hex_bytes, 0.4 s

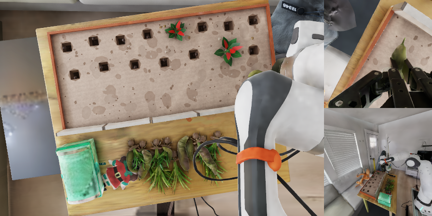R 280 700 27, -1 100 -2, -79 -1 -62, 13. Camera 777, 5 100 -6, 100 -5 0

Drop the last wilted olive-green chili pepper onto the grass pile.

97BAC76568097F99BBFF7
